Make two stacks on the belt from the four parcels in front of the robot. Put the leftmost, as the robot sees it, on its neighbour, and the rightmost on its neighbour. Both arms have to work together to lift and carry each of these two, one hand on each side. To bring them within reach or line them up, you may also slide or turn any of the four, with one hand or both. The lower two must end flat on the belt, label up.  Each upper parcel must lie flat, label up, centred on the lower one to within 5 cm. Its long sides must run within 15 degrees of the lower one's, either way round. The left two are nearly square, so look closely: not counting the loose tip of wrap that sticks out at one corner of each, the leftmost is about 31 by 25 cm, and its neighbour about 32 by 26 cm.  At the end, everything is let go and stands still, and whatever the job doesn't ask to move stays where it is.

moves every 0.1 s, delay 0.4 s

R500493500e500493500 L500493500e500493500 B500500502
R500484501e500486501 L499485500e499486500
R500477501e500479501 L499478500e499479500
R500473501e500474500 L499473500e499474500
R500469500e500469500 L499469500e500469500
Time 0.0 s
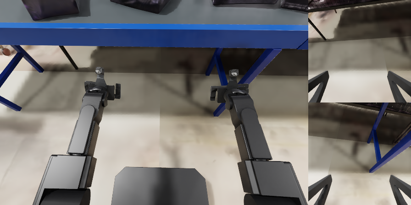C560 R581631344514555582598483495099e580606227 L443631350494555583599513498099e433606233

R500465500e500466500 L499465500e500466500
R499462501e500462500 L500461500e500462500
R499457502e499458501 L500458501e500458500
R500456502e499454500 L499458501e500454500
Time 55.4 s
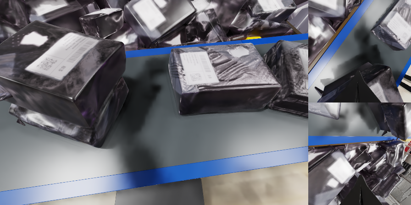C560 R526540375433574503429438466000e586491301 L461539360542590511565478427000e407476288

B498487481
B498487480
B498487480
B498487480
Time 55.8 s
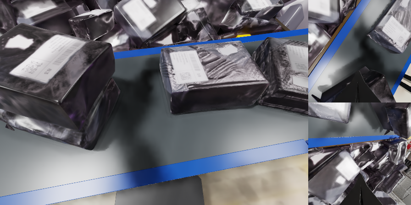C560 R526540375433574503429438466000e586491301 L461539360542590511565478427000e407476288

B498487480
B498487481
B498486481
B498486481
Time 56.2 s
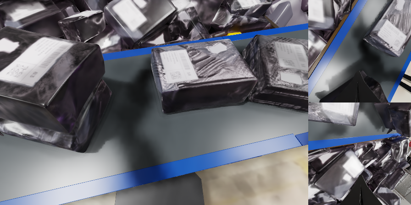C560 R526540375433574503429438466000e586491301 L461539360542590511565478427000e407476288

B498486480
B498487480
B498487480
B498487480
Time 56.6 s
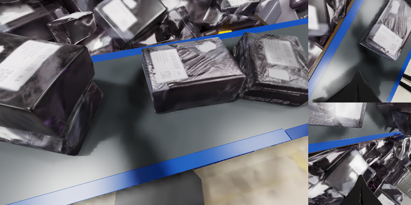C560 R526540375433574503429438466000e586491301 L461539360542590511565478427000e407476288

B498487480
B498487481
B498487481
B498487481
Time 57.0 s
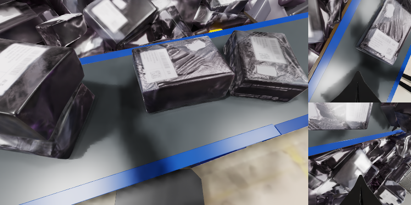C560 R526540375433574503429438466000e586491301 L461539360542590511565478427000e407476288

B500487481
B501486480
B502487480
B502487480
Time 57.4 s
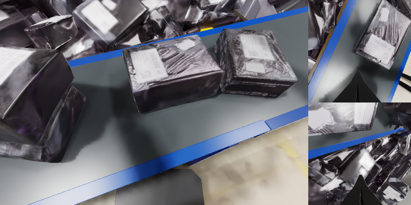C560 R526540375433574503429438466000e586491301 L461539360542590511565478427000e407476288

B502487481
B503487481
B503487481
B503487480
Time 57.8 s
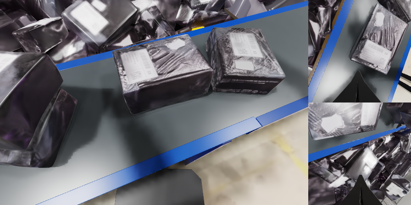C560 R526540375433574503429438466000e586491301 L461539360542590511565478427000e407476288

B503487480
B503487480
B503487480
B503487481
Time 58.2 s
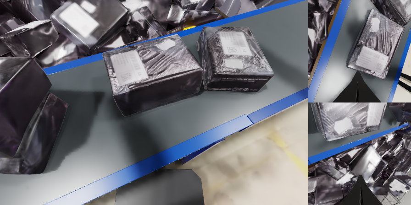C560 R526540375433574503429438466000e586491301 L461539360542590511565478427000e407476288

B503487481
B503487481
B503487480
B503487480
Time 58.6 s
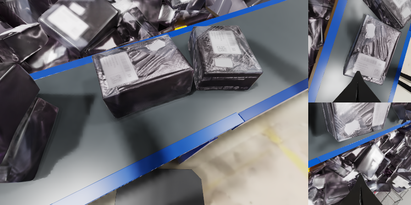C560 R526540375433574503429438466000e586491301 L461539360542590511565478427000e407476288

B503487480
B503487480
B503487481
B503487481
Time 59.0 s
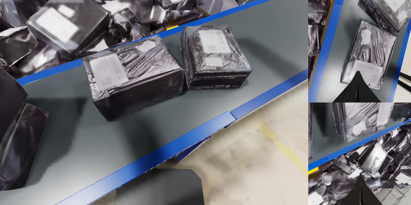C560 R526540375433574503429438466000e586491301 L461539360542590511565478427000e407476288

B503487481
B503487481
B503487480
B503487480
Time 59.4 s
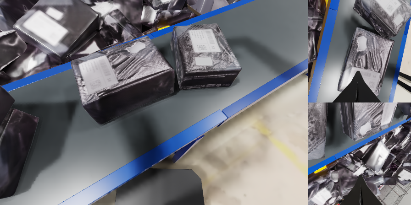C560 R526540375433574503429438466000e586491301 L461539360542590511565478427000e407476288

B503487480
B503487480
B503487481
B503487480
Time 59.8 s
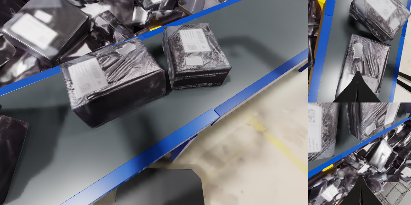C560 R526540375433574503429438466000e586491301 L461539360542590511565478427000e407476288

B503487481
B503487481
B503487480
B503487480
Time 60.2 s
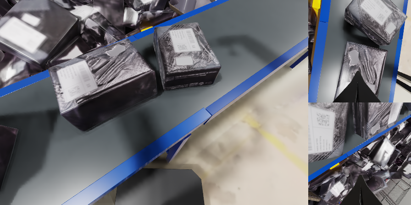C560 R526540375433574503429438466000e586491301 L461539360542590511565478427000e407476288

B503487480
B504487480
B504487481
B504487481
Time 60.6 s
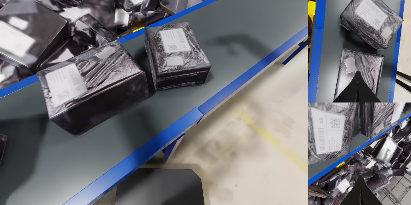C560 R526540375433574503429438466000e586491301 L461539360542590511565478427000e407476288

B503487481
B503487481
B503487480
B503487480
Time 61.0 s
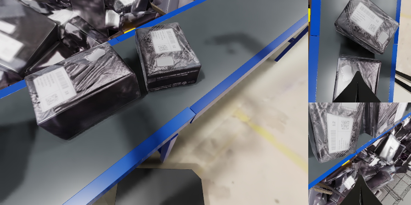C560 R526540375433574503429438466000e586491301 L461539360542590511565478427000e407476288

B503490486
B502493492
hold
hold
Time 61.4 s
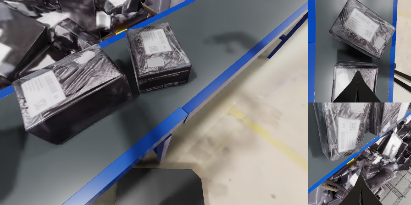C560 R526540375433574503429438466000e586491302 L461539360542590511565478427000e407476288

hold
hold
R500509500500500498500 L499509500501501501500
R501519500500499497500 L499519500502501501500
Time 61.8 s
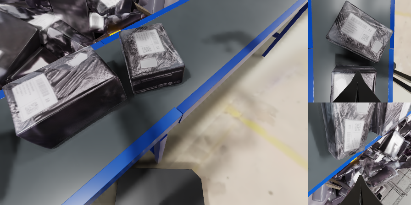C560 R526540375433574503429438466000e586491301 L461539360542590511565478427000e407476288

R501532499499499495500 L499532498502502502500
R502541499498500493500 L499540496501504503500e492522507
R501542497496500493500 L498535494500503502500e492522506
R497542496497499494500 L500532496500502499500
R497541498498498494500 L497531498503503501500
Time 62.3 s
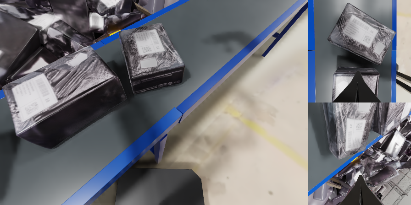C560 R526542376434575505428440466000e586491302 L461542362542590514565482426000e407478289

R499539497497499494500 L498530498502503501500
R500537498498500494500 L498531495500502502500
R500530499499500495500e497518505 L497526497
R500527499498500496500e497519505 L499523496500502501500e508501506
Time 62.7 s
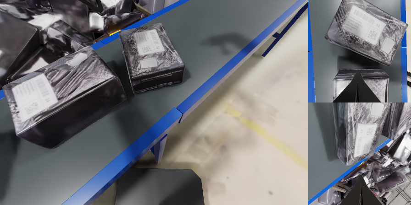C560 R527554375440580503424444467000e584495304 L461556362540590516562486423000e406485292

R496524498498500499500 L499521496e509498506
R498519499 L498516497500502503500
R498512500 L502504500501502502500
R499513499499499498500 L502504500
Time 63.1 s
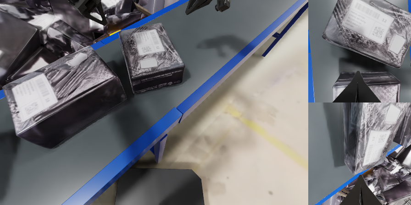C560 R528566375447585502420450467000e582500305 L460566362540590517560488421000e406489294

R499515499498500497500 L502506500501502501500
R498515499 L501509500e509496505
R498516499 L500511499e511496506
R500517499499499498500 L499509500
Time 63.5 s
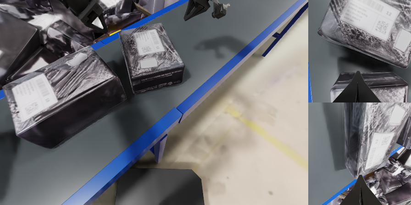C560 R528570375447585501419450468000e582503306 L459572361538591517559490420000e408489296

R501516499499499497500 L500502503502501501500
R500512499 L499500503
R499509498e500507501
R499509498
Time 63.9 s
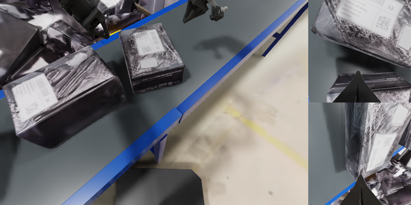C560 R527573375448585501419451468000e581504307 L459576360538591516558490419000e410489297

R497507498
R499507498
R499506499
R499505499
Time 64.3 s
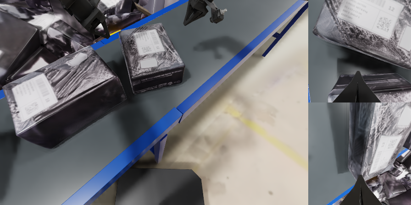C560 R528575375450587500418453467000e580506307 L460576361538591517558491419000e411489297

R499502500
hold
hold
hold
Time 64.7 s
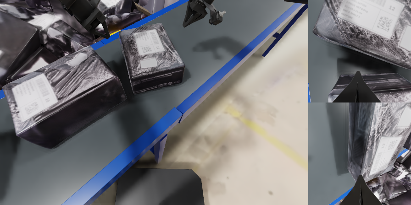C560 R528576375450587499418453468000e580507307 L459577361538591517558491419000e411489297

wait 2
R500509499 L504508501
R500518499 L507518502
R500531498 L509531501
R500536498500501500500 L508540499e519516516
R501525499 L504528499e518508512
R502523499 L501524499
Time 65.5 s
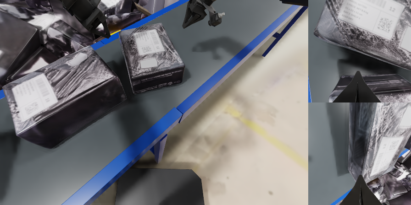C560 R528578375450587500418453468000e580508307 L460577362538591518557493418000e412490298

R501524502 L501526501
R497527499 L501531498
R494526496 L503528497e518512511
R491512497 L504514501e519501509
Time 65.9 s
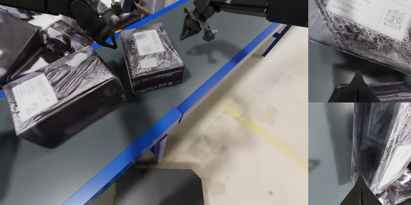C560 R527589374449586500418452468000e578516308 L463589362537591518557493418000e418495303

R489502497 L504505502
R486498495 L506496503
R484497493499497500500 L508494503
R478497489499494501500 L513493502501501497500e514492503
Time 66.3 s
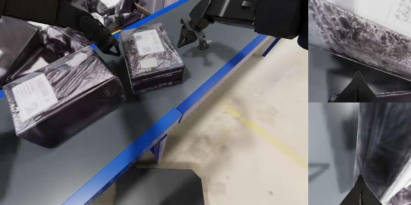C560 R525599374449586500418452469000e575521309 L464599362538591517557492418000e422499306

R478496490500495502500 L517493501501502497500e517491504
R483495492500496502500e499501500 L516493501
R480496489500495503500 L519492501501502496500
R476495488499495504500 L521491501501502495500
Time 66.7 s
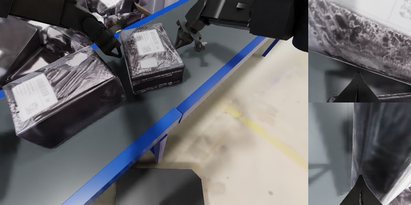C560 R521600373450587500417453469000e573522310 L465600362537591517558492419000e426499307

R474496486498495505500 L522491501501502495500e514493503
R471495485498494505500 L524490501501502495500e517492503
R471495485498494505500 L524489501501504498500
R468495484499493505500 L526489501501503496500
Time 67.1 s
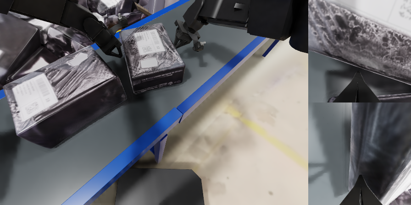C560 R521600373452588500417454468000e573522310 L465600362536592517557493418000e429498308

R465495483499493506500 L528488501501503494500
R464495482498492505500 L529488501501503494500
R465495481498492505500 L529488501501503495500
R465495482498493505500 L529488501501503494500
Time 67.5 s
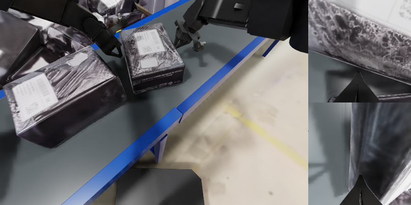C560 R521600373452588500417454468000e573522310 L465600362536592517557493418000e431497309

R464495482498493505500 L529488501501503494500
R465495482498493505500 L529488501501503495500e512494502
R464494482498492505500 L529488501501503495500e512494502
R465494482498492506500 L529488501502503495500
R464494482499493506500 L529488501502503494500
R465495482498493505500 L529488501501503494500
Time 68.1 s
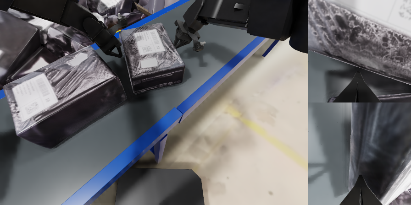C560 R521600373452587500417454468000e573522310 L465600362537591517557492418000e432497309

R465495481498492505500 L529488501501503494500
R463494481498492506500 L530487502502503494500
R461493481499492506500 L532486503502503494500
R460487481499492506500 L533481504502504494500
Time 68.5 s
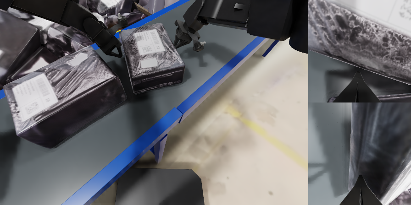C560 R521600373451587500417454468000e573522310 L465600362536592517557492418000e433496309

R458482481499491506500 L534475505503504493500
R459469482499491506500 L534463506503503493500
R460461481499491507500 L534453506503503493500
R460447482500490507500 L533446503503504493500
R460439484501491507500 L532445498502504493500
R458437484501491508500 L531447495501504493500
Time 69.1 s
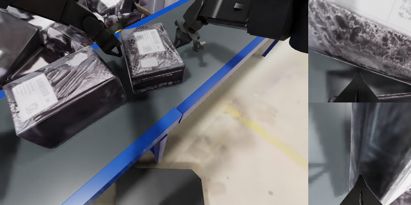C560 R521599373452588500417454469000e573521310 L465598363536592517557492418000e432495308

R460439483501490508500 L531448494501504493500
R462442483501490507500 L532451493501505493500e490477486
R463442482501491506500 L531452493501505493500e487480485
R463442483501491506500 L531452494501504491500
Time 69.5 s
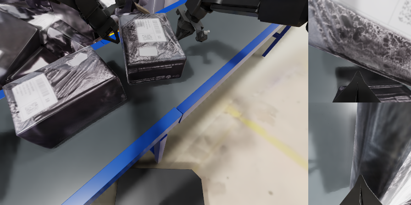C560 R521588373453588499416455469000e576514309 L466583365535592519558495418000e431485305

R464443483501491507500 L530452494501505492500
R464449484501492507500 L530455495502505493500
R466453483501491506500 L530459495502504493500
R466462482501491506500 L530468494502505494500e490494492
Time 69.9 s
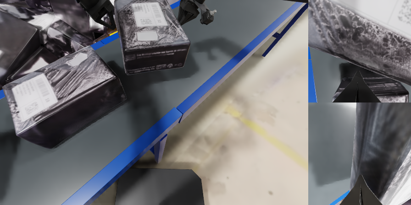C560 R521571373453588499416455469000e578504307 L466567364535592518558494419000e427477299

R465468482501491506500 L529475494502505494500e488499494
R466476481500491506500 L530483494501504491500
R465479481500491506500 L530490493500505493500
R465480482500491506500 L529491493500505494500
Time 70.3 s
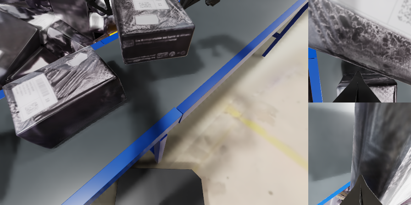C560 R521562373453588500416455469000e579499306 L466557364534592519558495418000e425472296

R465480482500491506500 L529491493500505494500
R465480482501491506500 L529491493500505493500
R465480482501491506500 L529491493500505493500
R465480482500491505500 L529491493500505494500
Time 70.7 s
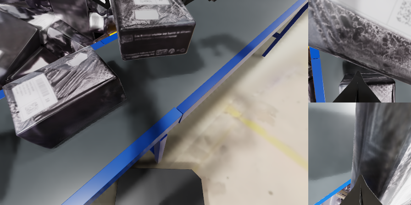C560 R521560373452588499417455469000e579498306 L466554364535591520558496418000e422472294

R465480482500491505500 L529490494500505494500
R465480483501492506500 L529490494500505494500
R465480483501492506500 L529491494500505494500
R465480482500491506500 L529490494501504493500
R465479482500491506500 L529490495501504493500
R465479482501491506500 L529490494500505494500
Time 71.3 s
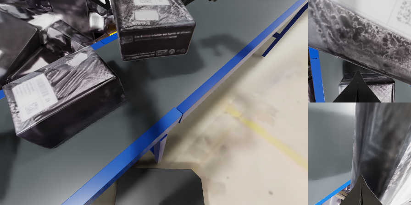C560 R521560373453588499416455469000e579498306 L466554364535592519557495418000e422472294

R465480483501491506500 L529490494500505494500
R465479482501491506500 L529490494501505494500
R465480482501491505500 L529490495501505493500
R465480482500491505500 L529490495501505493500
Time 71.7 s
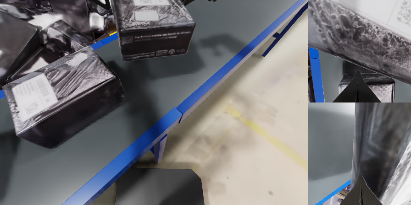C560 R521560373453588499416455469000e579498306 L466554364535592519558495418000e422472294

R465479482500491505500 L529490495501505494500
R465479483501491506500 L529490495501504494500
R465479483501491506500 L529489495501504494500
R465479483501491506500 L529489494500505494500
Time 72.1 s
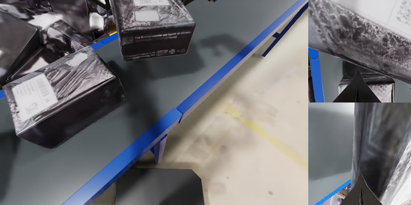C560 R521560373453588499416455469000e579498306 L466555363535592519557495418000e422472294

R465480483501491506500 L529489494500505494500
R465480482501491506500 L529489495501505494500
R465480483501491505500 L529489495501505493500
R465480482500491505500 L529489495501505494500
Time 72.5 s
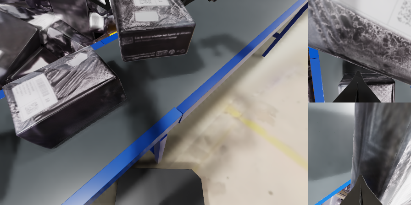C560 R521560373452588499416455469000e579498306 L466555364535592519558495419000e422472294

R465480482500491505500 L529489495501505494500
R465479483501491506500 L529489496501505494500
R465479483501491506500 L529489496501505494500
R465479483501491506500 L529489496501505494500 B499503500
